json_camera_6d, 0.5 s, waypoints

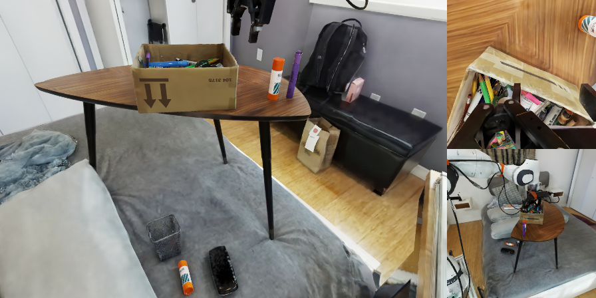R 49 -276 580, -11 79 60, 55 55 -62, 62. Camera 275, 2 -80 -60
{"arm": {"position": [0.049, -0.276, 0.580], "rotation": [0.827, -0.265, 0.496, 0.552, 0.553, -0.624], "gripper": 0.062}}

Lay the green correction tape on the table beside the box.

{"arm": {"position": [-0.045, -0.265, 0.583], "rotation": [0.866, -0.283, 0.412, 0.464, 0.762, -0.453], "gripper": 0.061}}
